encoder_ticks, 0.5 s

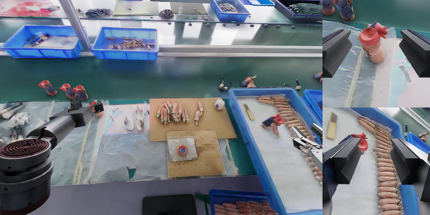R joints -4 97 -28 -124 67 129 138, 353 -403 167, 77 -40 -49, -5 -81 58, 35. L joints 29 47 1 -120 -17 93 -108, 515 378 91, 71 15 -69, 18 -98 -3, 57. Camera 205 115 563, 53 -6 -85, -5 -100 4
2002,3153,1733,643,2806,3512,3618,35,2375,2580,2064,687,1859,3109,820,57

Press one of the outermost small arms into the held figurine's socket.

2002,3153,1733,643,2806,3512,3618,36,2380,2730,2054,799,1837,3254,710,56
